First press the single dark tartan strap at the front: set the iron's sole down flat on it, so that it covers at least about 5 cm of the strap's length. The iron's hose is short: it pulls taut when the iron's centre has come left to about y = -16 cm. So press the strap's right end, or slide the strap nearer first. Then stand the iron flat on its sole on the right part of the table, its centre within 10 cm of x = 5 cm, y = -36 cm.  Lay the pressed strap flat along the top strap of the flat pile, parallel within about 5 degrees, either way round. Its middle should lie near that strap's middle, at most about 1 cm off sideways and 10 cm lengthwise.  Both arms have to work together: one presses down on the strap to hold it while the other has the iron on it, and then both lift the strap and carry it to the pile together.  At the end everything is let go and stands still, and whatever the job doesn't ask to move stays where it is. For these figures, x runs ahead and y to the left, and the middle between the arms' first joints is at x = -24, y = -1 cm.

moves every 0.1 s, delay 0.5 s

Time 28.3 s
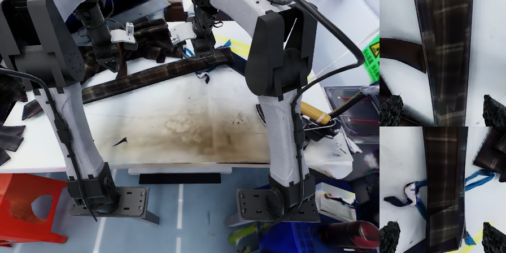C560 R503610390485593535469463587074 L429612376500600504532504405071

L500498501
L499498501
L499498501
hold
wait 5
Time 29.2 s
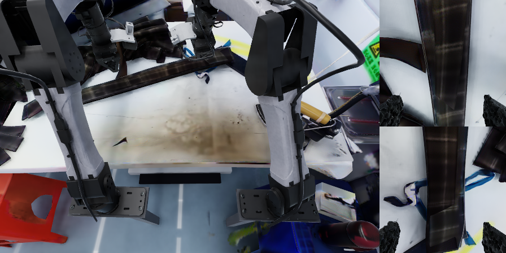C560 R503610390485593535469463587074 L429612376500600504532504405071

hold
hold
hold
hold
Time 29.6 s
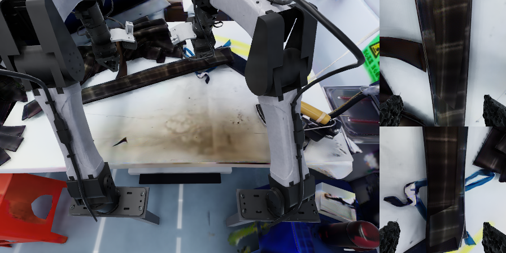C560 R503610390485593535469463587074 L429612376499600505532505405071

hold
hold
hold
hold
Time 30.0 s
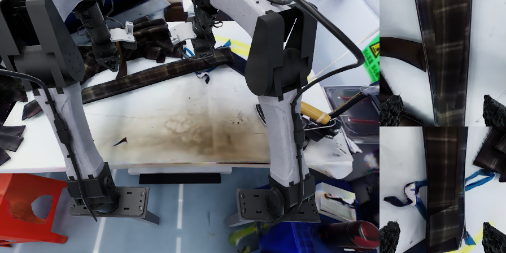C560 R503610390485593535469463587074 L429612376499600505532505405071

hold
hold
hold
hold
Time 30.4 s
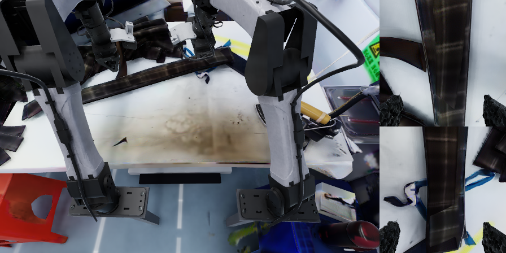C560 R503610390485593535469463587074 L429612376499600505532505405071

done
